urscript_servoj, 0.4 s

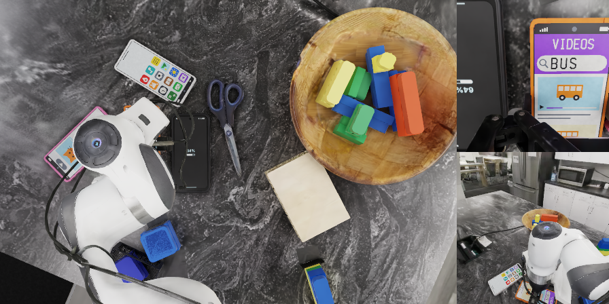R joints 26 19 14 -116 -7 135 29, 462 382 11, 0 0 -100, -25 97 0, 76. Camera 499 204 972, -1 -1 -100, 25 -97 0
servoj([0.4581, 0.3350, 0.2396, -2.0289, -0.1178, 2.3607, 0.5003])
rq_move(35)

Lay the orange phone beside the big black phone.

servoj([0.4534, 0.3395, 0.2431, -2.0352, -0.1212, 2.3695, 0.5009])
rq_move(151)
